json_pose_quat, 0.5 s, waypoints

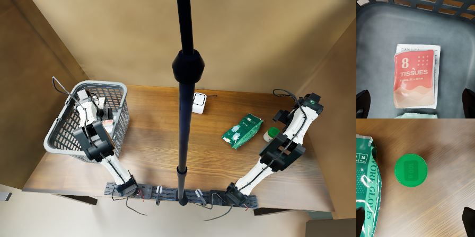R 352 -524 207, 23 -16 -96, -61 -79 -1, 101. L 370 477 135, 38 5 -93, 17 -98 2, 84. Camera -147 15 979, 54 3 -84, 8 -100 1
{"right": {"position": [0.352, -0.524, 0.207], "rotation": [0.041, 0.936, -0.321, 0.135], "gripper": 0.101}, "left": {"position": [0.370, 0.477, 0.135], "rotation": [0.007, -0.977, -0.087, -0.193], "gripper": 0.084}}

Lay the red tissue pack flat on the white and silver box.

{"right": {"gripper": 0.102}, "left": {"position": [0.310, 0.493, 0.258], "rotation": [0.047, -0.967, -0.037, -0.248], "gripper": 0.102}}
